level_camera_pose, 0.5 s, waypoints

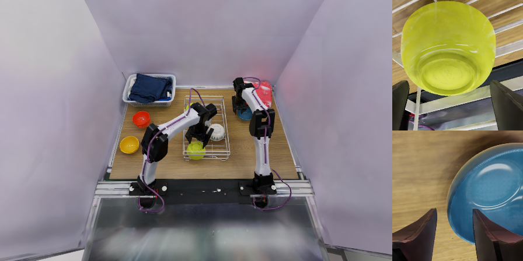R 300 900 662, 15 96 24, 99 -15 -1, 34. L 15 828 388, 5 100 -6, 91 -7 -41, 78. Camera 952, 1 87 49, 100 -1 0
R575725415515596524599485499034 L504707347505600494591493459078

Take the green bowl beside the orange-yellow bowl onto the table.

R574715415514596526599485499034 L503710347504600494591494459077
